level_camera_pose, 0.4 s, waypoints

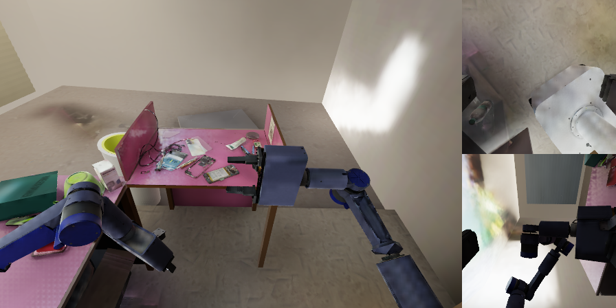R 15 333 371, -100 0 0, 0 100 0, 82. L -166 568 297, 30 95 9, 83 -21 -52, 82. Base. Camera 710, 2 59 81, 100 -3 0
R504583343400500500500600500082 L458642324530595509583479448082 B500500500

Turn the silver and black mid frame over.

R504583343400500501500600501081 B519500500
